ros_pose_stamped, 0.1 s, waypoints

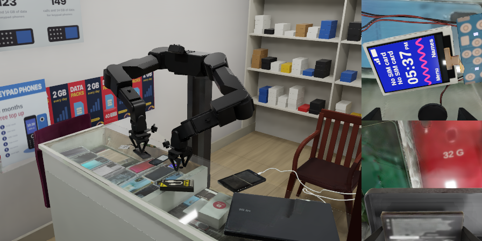R 523 21 29, 0 0 -100, 25 97 0, 52. L 511 289 12, 1 0 -100, -100 2 -1, 54. Base. Camera 1608 1240 772, -71 -61 -34, -65 76 0
right_pose: {position: {x: 0.5229, y: 0.0206, z: 0.0291}, orientation: {x: 0.125, y: 0.992, z: -0.001, w: 0.001}}
right_gripper: {position: 0.0520}
left_pose: {position: {x: 0.5115, y: 0.2887, z: 0.0123}, orientation: {x: -0.700, y: 0.714, z: -0.002, w: 0.002}}
left_gripper: {position: 0.0538}
base: {forward: 0.0000, left: 0.0000, turn_left: 0.000}

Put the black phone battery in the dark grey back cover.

right_pose: {position: {x: 0.5226, y: 0.0207, z: 0.0274}, orientation: {x: 0.125, y: 0.992, z: -0.002, w: 0.005}}
right_gripper: {position: 0.0109}
left_pose: {position: {x: 0.5071, y: 0.2875, z: 0.0083}, orientation: {x: -0.700, y: 0.714, z: -0.003, w: 0.005}}
left_gripper: {position: 0.0534}
